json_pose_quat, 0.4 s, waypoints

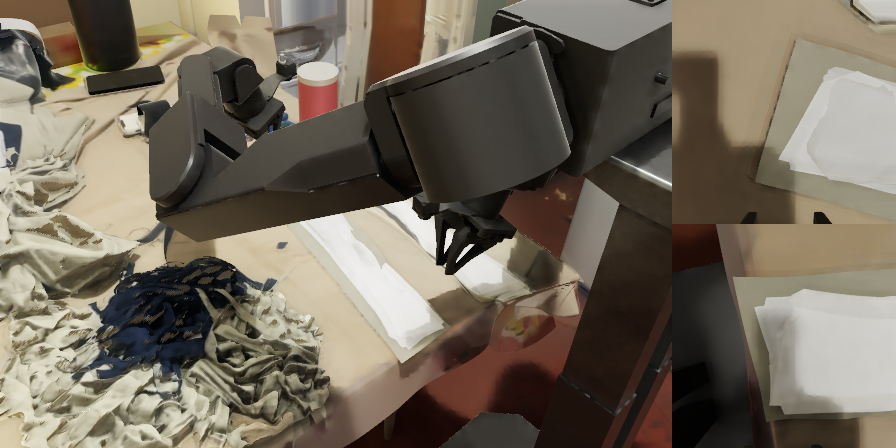R 126 47 127, 8 39 -92, 98 -21 -1, 18. L 536 55 128, 6 -40 -91, -99 -12 -1, 19. Camera -284 582 735, 60 -49 -63, -64 -77 0
{"right": {"position": [0.126, 0.047, 0.127], "rotation": [0.132, -0.761, -0.615, -0.158], "gripper": 0.018}, "left": {"position": [0.536, 0.055, 0.128], "rotation": [0.132, 0.732, -0.649, 0.160], "gripper": 0.019}}

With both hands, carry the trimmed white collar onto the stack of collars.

{"right": {"position": [0.129, 0.079, 0.070], "rotation": [0.084, -0.764, -0.631, -0.105], "gripper": 0.019}, "left": {"position": [0.529, 0.018, 0.068], "rotation": [0.090, 0.743, -0.655, 0.106], "gripper": 0.018}}
